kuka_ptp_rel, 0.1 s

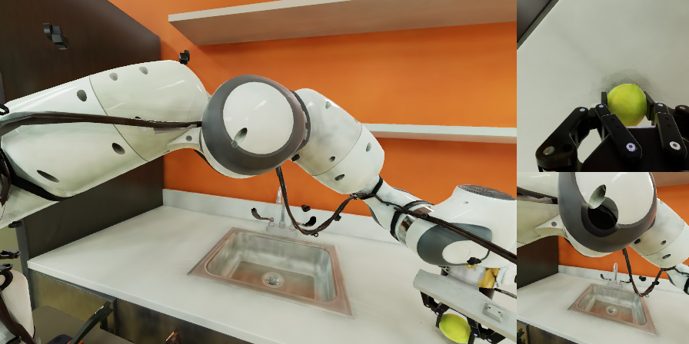R joints -54 61 -14 -64 23 136 -37, 391 -717 25, 17 -14 -98, 64 77 0, 48. Camera -91 -364 423, 96 25 -15, 26 -96 5

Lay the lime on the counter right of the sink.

PTP_REL {A1 -0.15, A2 0.13, A3 0.17, A4 0.22, A5 0.07, A6 0.04, A7 -0.34}
GRIP(15.6)
